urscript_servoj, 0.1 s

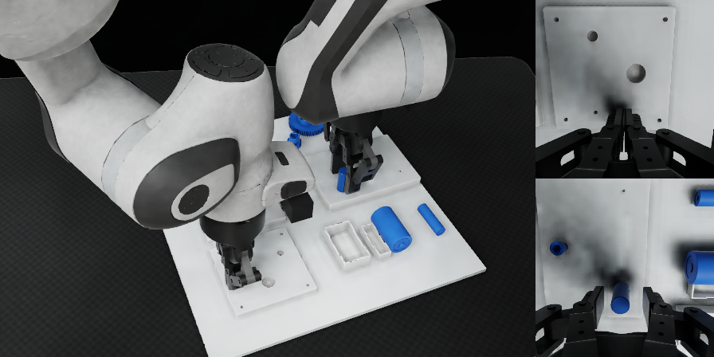R joints 7 21 4 -133 -3 154 40, 513 -149 54, 0 0 -100, -95 -32 0, 36. L joints -12 16 -18 -149 20 164 -22, 357 12 36, 1 1 -100, -95 -32 -1, 1. Camera -119 -2 700, 70 -4 -72, -5 -100 0
servoj([0.1252, 0.3735, 0.0669, -2.3136, -0.0543, 2.6878, 0.6914]) # right
rq_move(148) # right
servoj([-0.2137, 0.2730, -0.3149, -2.6084, 0.3443, 2.8547, -0.3847]) # left
rq_move(251) # left

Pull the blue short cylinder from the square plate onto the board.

servoj([0.1275, 0.3739, 0.0667, -2.3115, -0.0556, 2.6867, 0.7004]) # right
servoj([-0.2209, 0.3133, -0.3023, -2.5882, 0.3568, 2.8708, -0.3914]) # left
rq_move(255) # left
